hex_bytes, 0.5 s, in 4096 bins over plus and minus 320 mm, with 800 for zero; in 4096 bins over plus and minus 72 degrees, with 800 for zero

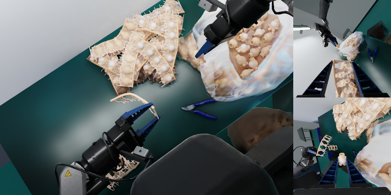R 160 925 354, -53 77 -36, 62 64 46, 24. L 16 945 185, 75 2 66, 37 82 -45, 56. Camera 1182, 0 97 24, 100 0 0

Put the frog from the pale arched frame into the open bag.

79BAF77034ED7F6803FFF8509988EC827786AF0D84
